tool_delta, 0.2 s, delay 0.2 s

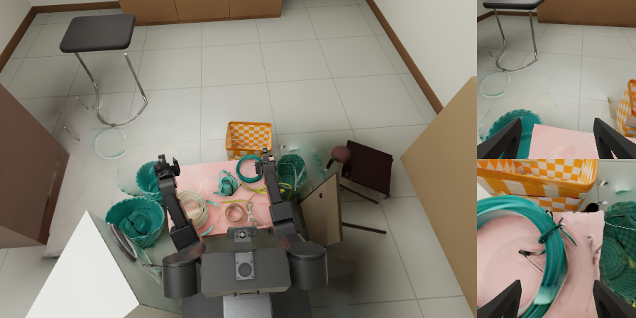R 112 1301 788, -5 80 60, 100 -1 9, 63. L -370 1074 688, -23 29 93, 97 0 24, 63. Camera 1383, -2 84 54, 100 3 0

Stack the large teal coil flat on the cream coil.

R493498543501498500497 L500500500500500500501
